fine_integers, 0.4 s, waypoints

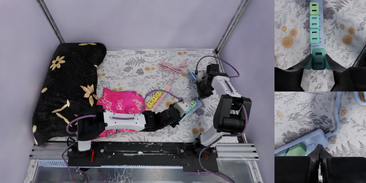R 301 -351 67, 27 7 -96, 18 -98 -2, 0. L 159 -193 124, 51 -70 -50, -80 -59 2, 26. Camera -181 3 952, 51 2 -86, 1 -100 -2
30094,-35076,6681,-30583,-2756,-4297,0,15897,-19294,12393,21270,-10627,12215,2638

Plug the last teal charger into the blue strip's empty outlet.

29666,-35131,6398,-30666,-2847,-3987,0,16751,-19712,10655,21460,-10503,12359,0
